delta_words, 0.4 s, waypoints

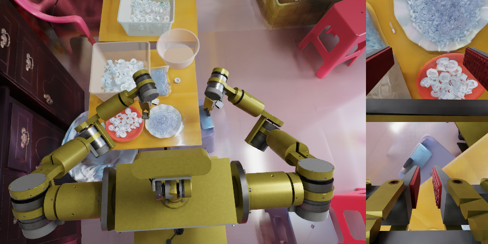R 139 1173 476, 0 100 1, -59 0 -81, 16. L -165 1172 478, -4 100 4, -13 3 -99, 83. Camera 1286, 0 94 33, 100 0 0

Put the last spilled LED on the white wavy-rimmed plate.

R right 0 open 2 L right 4 down 1 near 1 cw 1
